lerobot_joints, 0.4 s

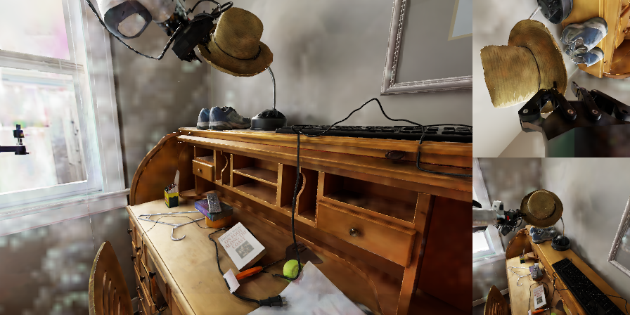R joints 95 -18 -94 -93 39 162 -103, 765 -87 700, 93 29 -24, -38 64 -67, 38. Camera 239 -661 458, 77 61 -18, 62 -78 1
{"j1.pos": 95.3, "j2.pos": -18.0, "j3.pos": -93.8, "j4.pos": -92.9, "j5.pos": 39.0, "j6.pos": 161.6, "j7.pos": -102.6, "grip.pos": 45}

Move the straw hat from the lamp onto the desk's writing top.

{"j1.pos": 95.5, "j2.pos": -18.9, "j3.pos": -93.5, "j4.pos": -93.4, "j5.pos": 37.7, "j6.pos": 162.3, "j7.pos": -101.6, "grip.pos": 44}
